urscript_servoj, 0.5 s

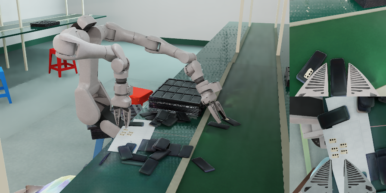R joints 30 -73 -127 -149 44 -73 37, 314 -240 66, 0 0 -100, 100 -9 0, 37. L joints 8 17 86 -44 -91 42 13, 794 74 44, 58 -19 -80, -31 -95 0, 60. Camera 953 -1671 799, -32 88 -34, 94 34 0
servoj([0.5266, -1.2685, -2.2227, -2.5994, 0.7629, -1.2808, 0.6404]) # right
rq_move(175) # right
servoj([0.1450, 0.2905, 1.4975, -0.7669, -1.5850, 0.7414, 0.2215]) # left
rq_move(128) # left

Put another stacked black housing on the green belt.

servoj([0.1324, 0.2921, 1.5187, -0.7723, -1.5868, 0.7438, 0.1974]) # left
rq_move(129) # left
